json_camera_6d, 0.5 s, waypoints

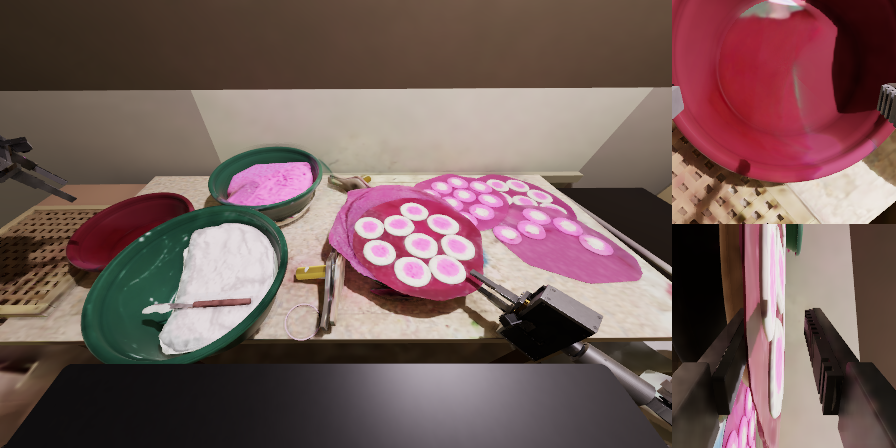R 318 126 503, -62 -54 57, -2 -72 -69, 24. L -624 -82 498, 23 47 85, 76 46 -46, 92. Base. Head 0 45. Camera 537, 0 -70 -71
{"right": {"position": [0.318, 0.126, 0.503], "rotation": [-0.783, 0.442, -0.437, -0.018, -0.719, -0.694], "gripper": 0.024}, "left": {"position": [-0.624, -0.082, 0.498], "rotation": [0.608, -0.751, 0.256, 0.760, 0.459, -0.459], "gripper": 0.092}, "base": [0.000, 0.000, 0.000], "head": [0.000, 0.784]}

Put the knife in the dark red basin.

{"right": {"position": [0.324, 0.127, 0.496], "rotation": [-0.784, 0.442, -0.437, -0.018, -0.719, -0.695], "gripper": 0.036}, "left": {"position": [-0.623, -0.082, 0.498], "rotation": [0.605, -0.755, 0.253, 0.763, 0.458, -0.457], "gripper": 0.092}, "base": [0.000, 0.000, 0.000], "head": [0.000, 0.784]}
